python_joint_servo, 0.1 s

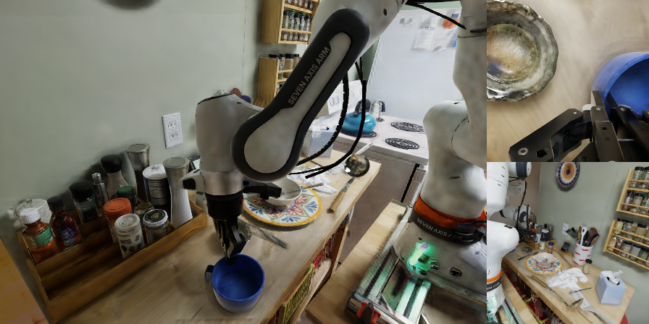R joints 44 15 7 -132 13 143 -32, 293 409 45, -19 5 -98, -93 32 20, 7. Camera 21 661 468, 63 -64 -45, -70 -71 4
arm.servo_j([0.762, 0.269, 0.125, -2.306, 0.232, 2.502, -0.565])
arm.gripper.move(0.007)

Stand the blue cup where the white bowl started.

arm.servo_j([0.753, 0.282, 0.133, -2.284, 0.248, 2.500, -0.579])
arm.gripper.move(0.000)
